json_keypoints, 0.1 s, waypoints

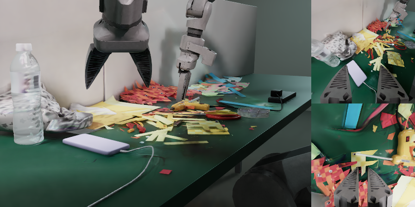R 634 -146 17, 20 4 -98, -23 97 -1, 33. L 464 433 147, 45 -46 -76, -71 -70 0, 119. Camera -28 1022 239, 55 -82 -18, -83 -55 0
{"right": {"points": [610.0, -150.5, 134.7, 640.1, -171.1, 17.4, 627.9, -120.0, 17.0]}, "left": {"points": [409.3, 488.2, 238.7, 414.7, 384.5, 146.9, 513.1, 482.1, 147.1]}}

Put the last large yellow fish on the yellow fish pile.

{"right": {"points": [611.1, -150.5, 136.6, 637.3, -154.7, 19.1, 632.9, -135.1, 19.1]}, "left": {"points": [409.1, 488.4, 237.9, 414.5, 384.1, 146.8, 512.3, 482.4, 145.6]}}
